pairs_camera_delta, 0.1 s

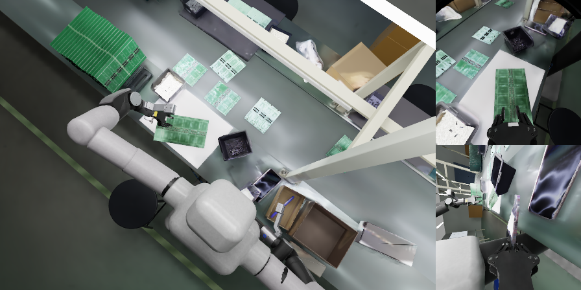R 119 301 1260, -61 -52 61, 44 42 80, 6. L -237 -119 1321, 49 25 83, -17 97 -20, 32. Camera 1377, 1 -20 -98

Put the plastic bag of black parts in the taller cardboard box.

R: position x=+42 y=+19 z=-31 rotation rx=+0.6 ry=+0.4 rz=-0.6 grip=-6 | L: grip=+1
